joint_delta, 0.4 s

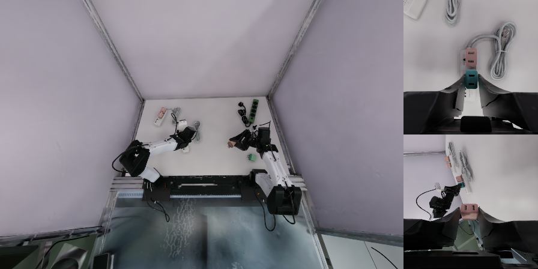R joints -3 49 29 -25 -44 53, 217 -182 164, 56 66 -50, -28 -42 -86, 41. L joints -43 87 45 -13 -37 -40, 301 144 77, 75 14 -65, 18 -98 0, 26. Camera -190 -9 958, 50 3 -86, 0 -100 -4

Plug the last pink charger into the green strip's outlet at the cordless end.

R500500500500500500487 L496508474498507496485
